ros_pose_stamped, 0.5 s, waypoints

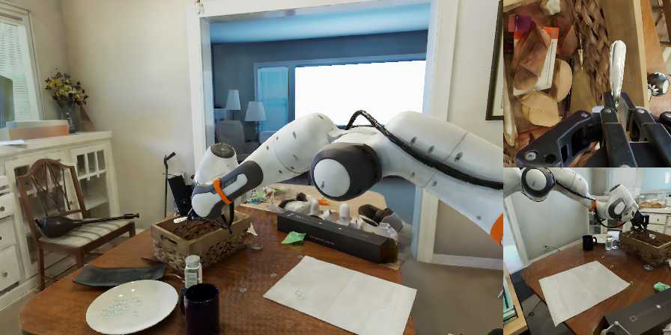R 882 -288 147, 58 -30 -76, 64 -40 65, 8. Camera 217 545 533, 45 -87 -20, -89 -46 -1
pose: {position: {x: 0.8818, y: -0.2875, z: 0.1467}, orientation: {x: 0.815, y: 0.463, z: 0.192, w: 0.291}}
gripper: {position: 0.0083}

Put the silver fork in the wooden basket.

pose: {position: {x: 0.8933, y: -0.2950, z: 0.0961}, orientation: {x: 0.816, y: 0.462, z: 0.191, w: 0.290}}
gripper: {position: 0.0000}
